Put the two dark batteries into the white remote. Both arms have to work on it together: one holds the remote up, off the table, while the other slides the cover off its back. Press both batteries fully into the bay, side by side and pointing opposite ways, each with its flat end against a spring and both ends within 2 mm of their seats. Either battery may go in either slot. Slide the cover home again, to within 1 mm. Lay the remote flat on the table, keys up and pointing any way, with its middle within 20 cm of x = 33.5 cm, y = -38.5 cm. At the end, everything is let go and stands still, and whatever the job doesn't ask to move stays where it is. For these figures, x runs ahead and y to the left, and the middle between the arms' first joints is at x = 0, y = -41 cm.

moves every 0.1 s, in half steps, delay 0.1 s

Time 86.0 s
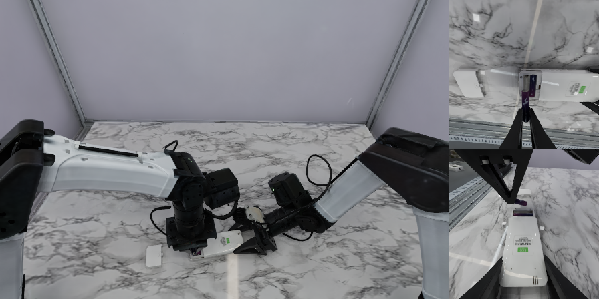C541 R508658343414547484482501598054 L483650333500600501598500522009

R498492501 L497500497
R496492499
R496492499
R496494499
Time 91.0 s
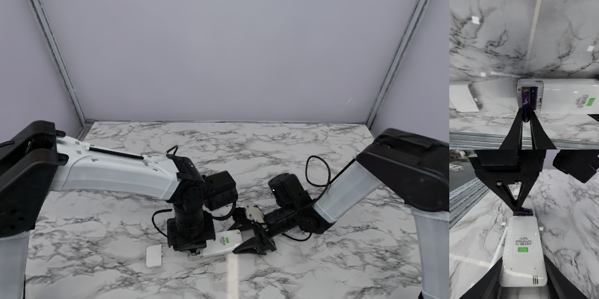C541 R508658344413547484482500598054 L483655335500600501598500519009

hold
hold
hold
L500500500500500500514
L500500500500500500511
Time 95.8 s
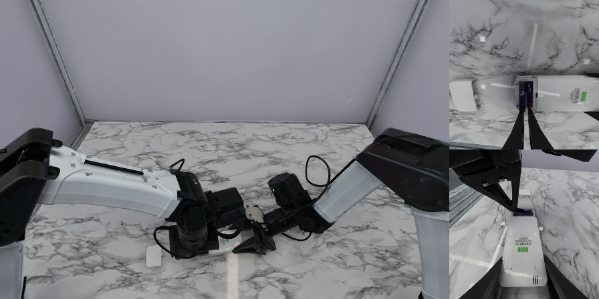C541 R507658344413547485482500598054 L484654334496598521598500519005

L486526506
L486524504
L490514499
L489510495
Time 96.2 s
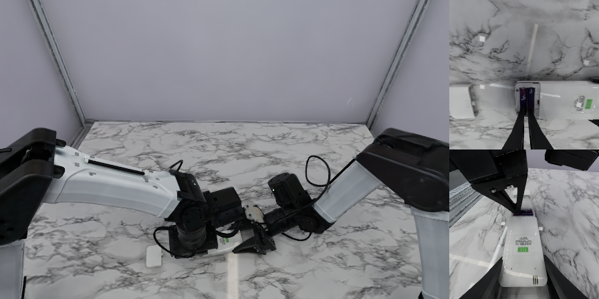C541 R507658344413547485482500598054 L483656336496598521598499520005

L489510495
L489510495
L489510495
L489510495
L489510495
L489510495
L489510495
L489510495
L489510495
L489510495
L489510495
L489510495
L488514490
L486518485
L486518485
L486518485
L488504484496500505500
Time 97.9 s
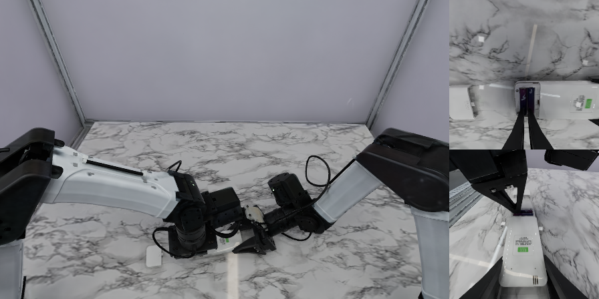C541 R507658344413547485482500598054 L483656336497598521598498519005

L492492483496500505500
L494476477496500505500
L498460472
L498460472
L499462477
L509462482
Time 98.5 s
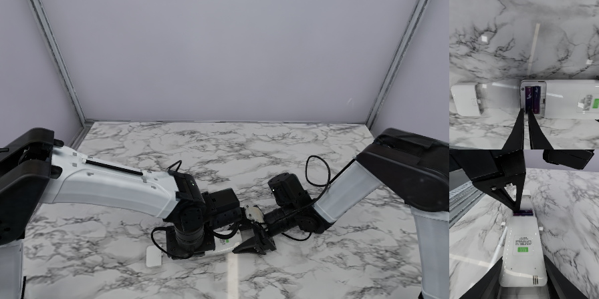C541 R507658344413547484482500598054 L481656335494598520598502519005

L514462487
L518462489500498494500
L517466491500498492500
L510474493500498494500
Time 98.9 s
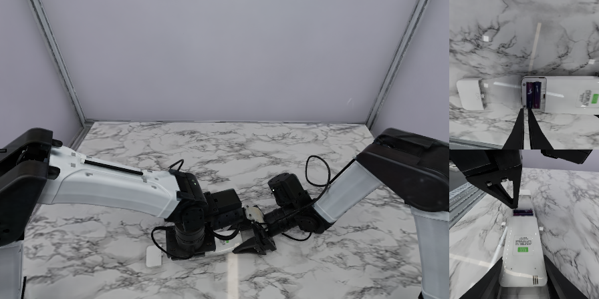C541 R507658344413547484482500598054 L482654333493598520598503519005

L504484495
L503490497
L502496499
hold
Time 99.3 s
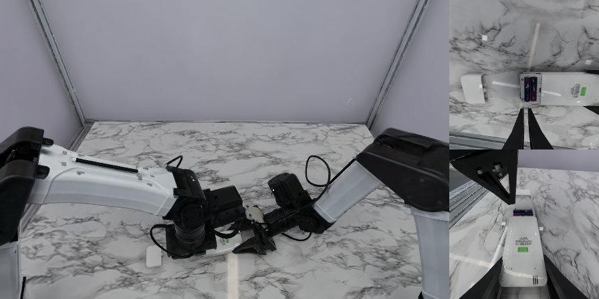C541 R507658344413547484482500598054 L482651333494598520598501520005

hold
hold
hold
R502506501 L493474504497512495540
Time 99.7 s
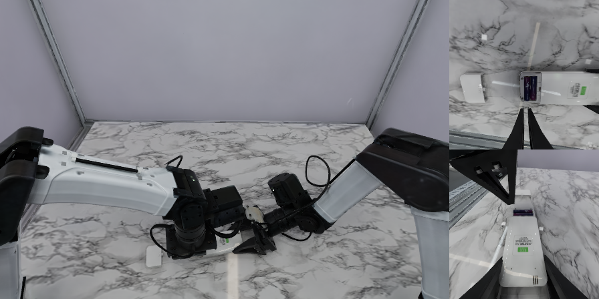C541 R507658344413547484482500598054 L483651333495598519598501521005

R502510501 L483448508492524491540
R500508500 L472446510489538488540
R501508498 L456460514487546488529
R501508498 L446492513488552492522
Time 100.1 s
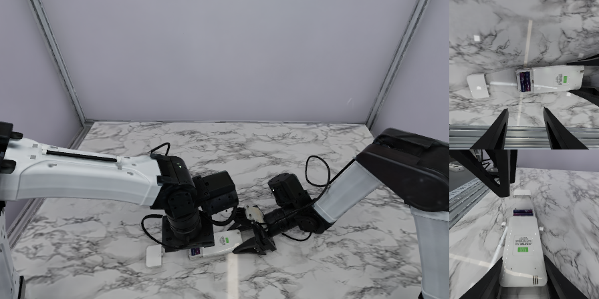C541 R507658344413546484482500598054 L483642333505598518599493511057

R502508501 L444518505488558492508
R500508500 L455526503491560489500
R502508501 L467522505495562482500
R502508501 L475516507500562477500
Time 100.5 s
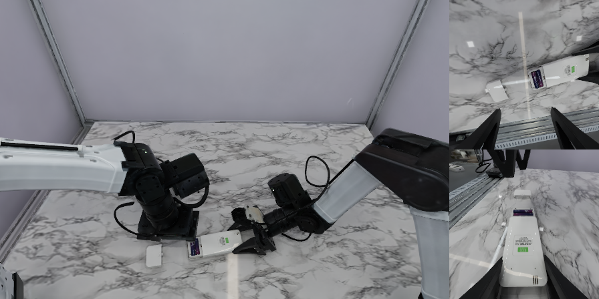C541 R507658344413546484481500598054 L473641335512599510599489489071

R502508501 L477516508505562474500
R502508501 L479518506508562473500
R502506501 L479520506510562474500
R504506501 L482520505514560473500
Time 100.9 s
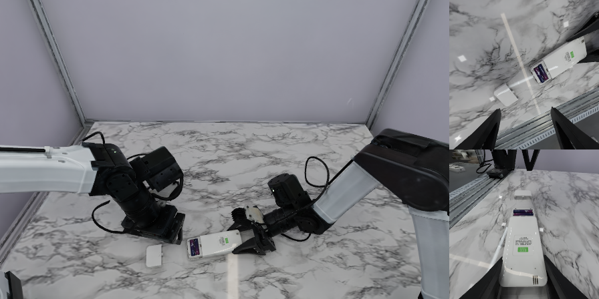C541 R507658343412545483481500598054 L467641335524597506591479465071

R504506501 L484520504519560472500
R504506501 L485520502521558471500
R504506501 L487520502523558471500
R502506501 L487520502527556472500
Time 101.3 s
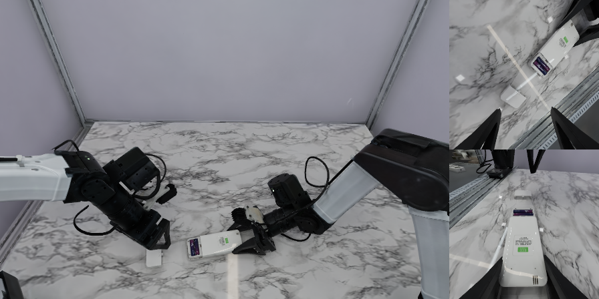C541 R507658343412545483481500598054 L462643335536593505578473443071

R502506499 L487520500529556473500
R502506499 L488520499531556472500
R502506499 L489520501533554472500
R504506499 L492522500535554473500
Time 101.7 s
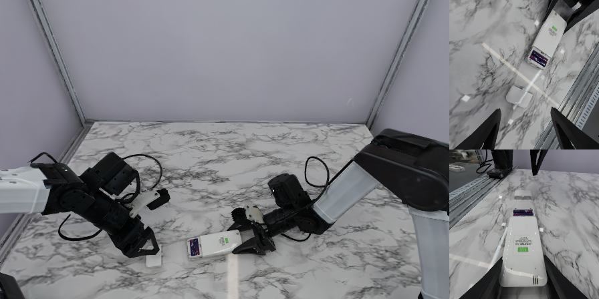C541 R507658343412545483481500598054 L458645335547588506560473424071

R502506499 L492522498539554474500
R502506499 L495524496541552473500
R502506499 L495522494541548475500
R504504501 L503516497533538479500
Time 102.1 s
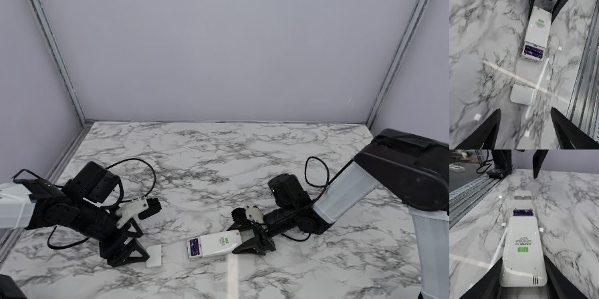C541 R507658343412545483481500598054 L454648334557582508540481410071

R504506501 L510514501528532481500
R502504499 L514516502523526484500
R502504499 L512522501519522485500
R502504499 L509526498516520488500
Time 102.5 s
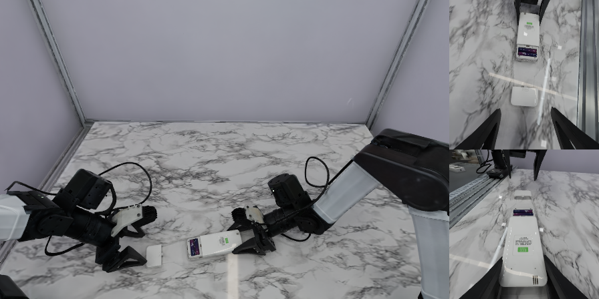C541 R507658343412545483481500598054 L454649334563577511527491404071

R502504501 L509528498516518488500
R502504499 L507526498514516489500
R502504499 L507522498509512492500
R502504501 L504514499504510493500
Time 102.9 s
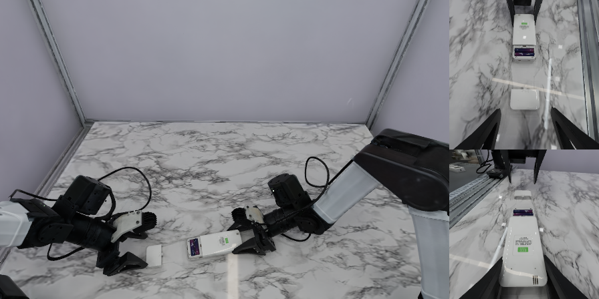C541 R507658343412545483481500598054 L455652334566574512521497402071

R502504501 L504512499502506494500
R502504501 L501514496500506494500
R502504501 L501514496499504496500
R502504501 L500514494499504496500
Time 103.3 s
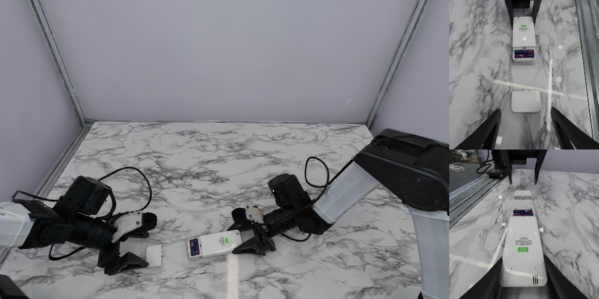C541 R507658343412545483481500598054 L455652334567573512519498402071

R502504501 L501506496
R502504501
R502504501
R502504501
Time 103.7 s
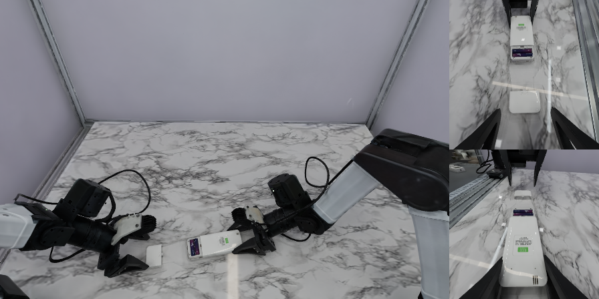C541 R507658343412545483481500598054 L456653334569572511517498402071

R502504501
R502504501 L499504498
R502504501 L499504498
R502504501
R502504501
R502504501
R502504501 L508508502
R502504501 L517514505
R502504501 L523516507
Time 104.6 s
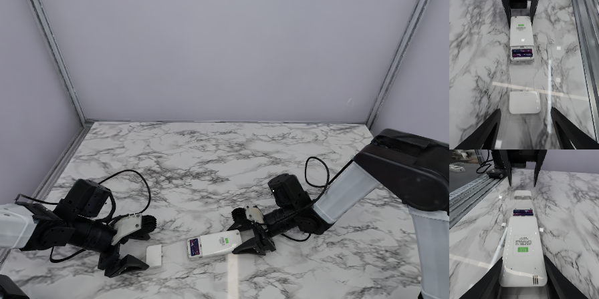C541 R507658343412545483481500598054 L456654334569572510517498402071

R502504501 L524512509500496500500
R502504501 L517502511504494499500
R502504499 L514502515506494500500
R502504501 L511506514506494502500
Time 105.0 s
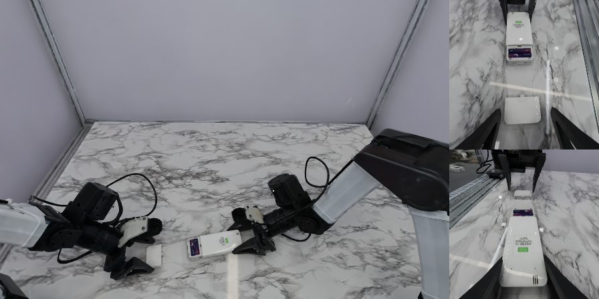C541 R507658343412545483481500598054 L458656334569572508516496401071

R504504501 L509514511503496503500
R504504501 L510518509503496503500
R502504499 L508514509503496503500
R502504499 L506506508504496501500
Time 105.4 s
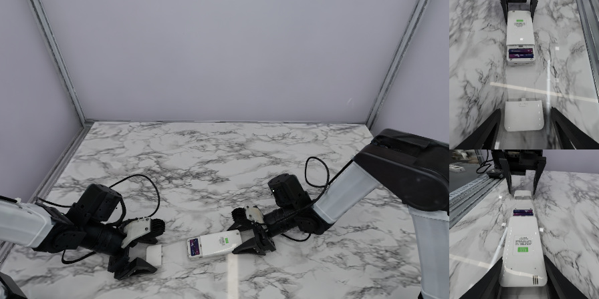C541 R507658343412545483481500598054 L460658334569572508517496401071

R502504499 L503500509504496501500
R502504501 L502500509503496503500
R502504499 L500500506503496503500
R502504501 L500502506503496503500
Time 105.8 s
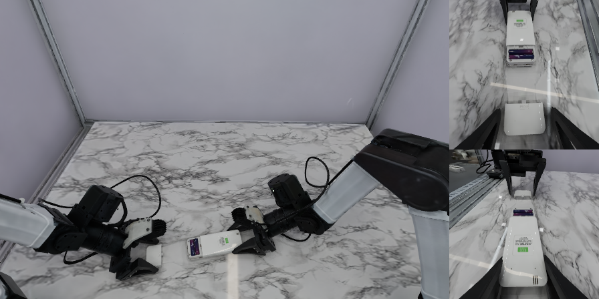C541 R507658343412545483481500598054 L460659334569572509517496401071

R502504501 L500500506
R502504501 L501500504
R502504501
R504504501
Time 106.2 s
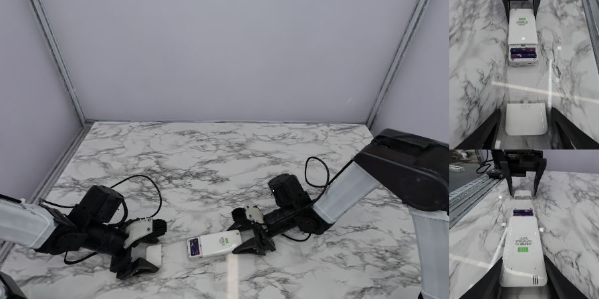C541 R507658343412545483481500598054 L460659335568572511518497402071

R502504501
R502504501
R502504499 L502498501500500500495
R502504501 L500498500500500500495
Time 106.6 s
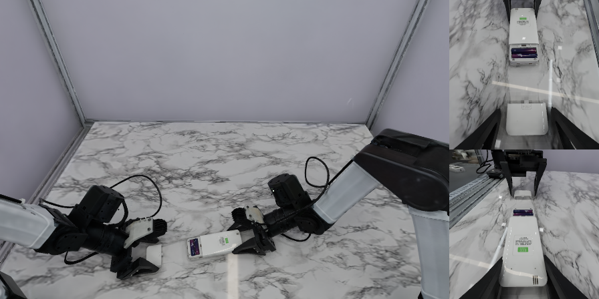C541 R507658343412545483481500598054 L460659335568572511519498402071

R502504499 L500498500500500500490
R502504499 L500498500500500500490
R502504501 L500498500500500500490
R502504501 L500498500500500500490
